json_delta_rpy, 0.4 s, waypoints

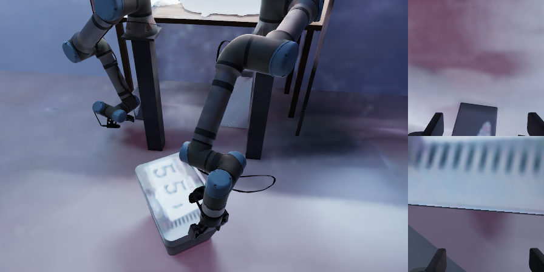R -774 -108 288, 8 12 -99, 62 -78 -5, 87. L 148 537 74, 61 -23 -76, 15 97 -18, 88. Camera -1375 -175 1230, 77 10 -63, 13 -99 0

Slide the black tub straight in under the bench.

{"right": {"position": {"x": -5.1, "y": 1.1, "z": -13.1}, "rotation": {"roll": 1.9, "pitch": 0.6, "yaw": -1.4}, "grip": 1.00}, "left": {"position": {"x": -0.2, "y": 0.0, "z": -0.1}}}
